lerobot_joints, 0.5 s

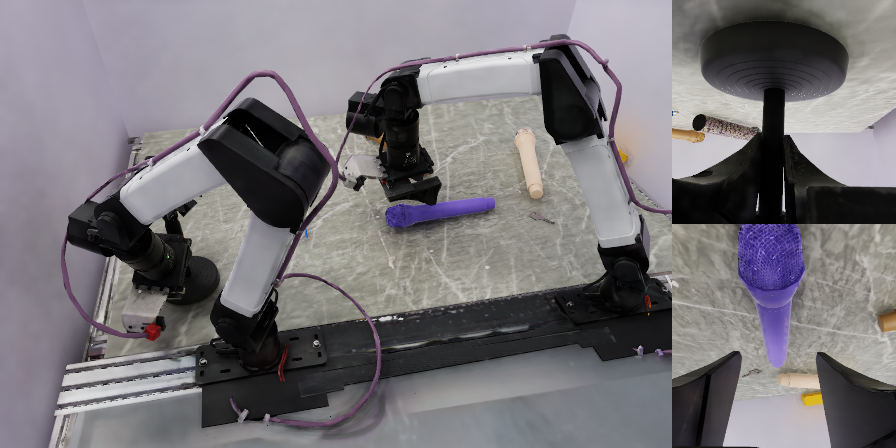R joints 53 123 105 -74 12 -41, 272 -35 86, 14 -15 -98, 99 9 13, 63. L joints 62 69 33 -48 28 -105, 189 424 64, 46 -13 -88, 26 97 0, 17. Camera -489 273 687, 75 -13 -65, -18 -98 -1
{"right_j1.pos": 53.4, "right_j2.pos": 123.1, "right_j3.pos": 104.9, "right_j4.pos": -74.5, "right_j5.pos": 11.7, "right_j6.pos": -40.8, "right_grip.pos": 72, "left_j1.pos": 61.5, "left_j2.pos": 68.6, "left_j3.pos": 33.2, "left_j4.pos": -47.6, "left_j5.pos": 27.8, "left_j6.pos": -105.3, "left_grip.pos": 19}

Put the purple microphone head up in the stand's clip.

{"right_j1.pos": 53.3, "right_j2.pos": 123.8, "right_j3.pos": 100.1, "right_j4.pos": -68.7, "right_j5.pos": 11.0, "right_j6.pos": -39.9, "right_grip.pos": 73, "left_j1.pos": 61.3, "left_j2.pos": 68.6, "left_j3.pos": 32.9, "left_j4.pos": -47.3, "left_j5.pos": 29.4, "left_j6.pos": -105.2, "left_grip.pos": 0}
